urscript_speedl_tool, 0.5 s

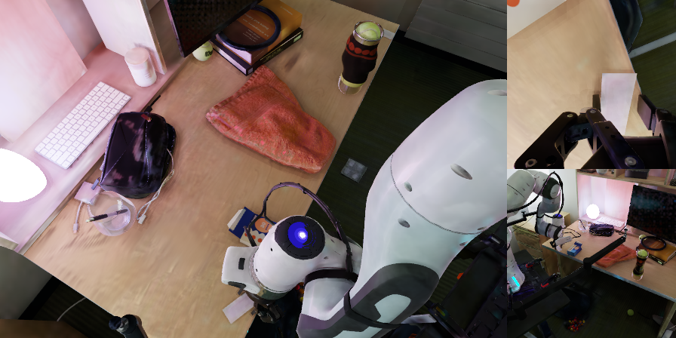R 0 792 72, -20 97 -15, 58 0 -81, 47. Camera 804, 1 89 45, 100 -1 0

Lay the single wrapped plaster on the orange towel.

speedl(in_tool([0.001, 0.002, -0.006, 0.00, -0.01, -0.02]), a=5)
rq_move(216)
